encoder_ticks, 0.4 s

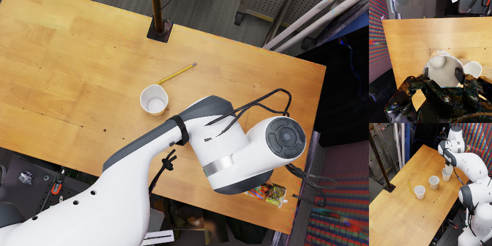R joints -22 8 -19 -105 4 113 -47, 459 -381 222, -1 0 -100, -7 100 0, 58. Camera 321 -256 1063, 19 6 -98, 39 -92 2
1801,2141,1830,853,2089,3332,1517,58

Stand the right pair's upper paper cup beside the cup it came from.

1743,2228,1812,957,2128,3309,1427,59
